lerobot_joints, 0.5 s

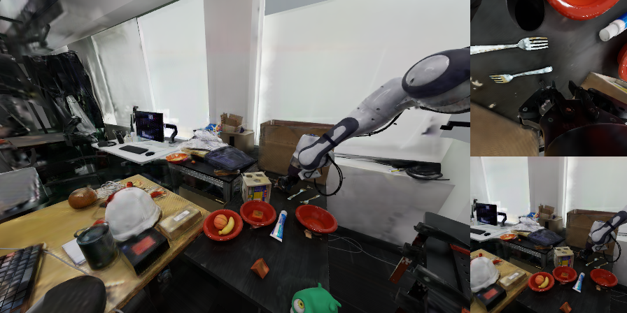R joints -35 70 18 -83 -20 160 3, 684 -200 67, 19 9 -98, 25 96 13, 40. Camera 324 527 565, 70 -62 -36, -66 -75 1
{"j1.pos": -34.9, "j2.pos": 69.9, "j3.pos": 18.4, "j4.pos": -82.6, "j5.pos": -20.2, "j6.pos": 159.6, "j7.pos": 2.6, "grip.pos": 45}

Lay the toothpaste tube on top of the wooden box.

{"j1.pos": -11.4, "j2.pos": 55.8, "j3.pos": 2.7, "j4.pos": -100.0, "j5.pos": -3.7, "j6.pos": 155.6, "j7.pos": 56.0, "grip.pos": 57}
